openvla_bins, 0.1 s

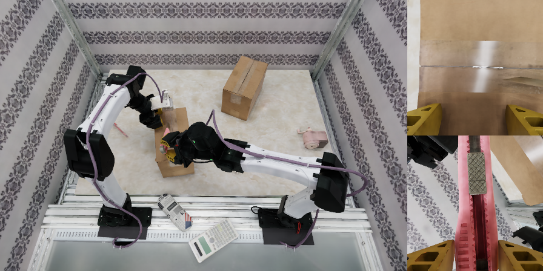R -125 39 761, -86 -4 52, 23 86 45, 34. L -171 -68 914, 43 38 82, 17 86 -48, 51. Camera 934, -1 -50 -87

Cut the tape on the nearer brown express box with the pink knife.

130 128 128 129 127 128 0 128 128 128 128 128 128 141
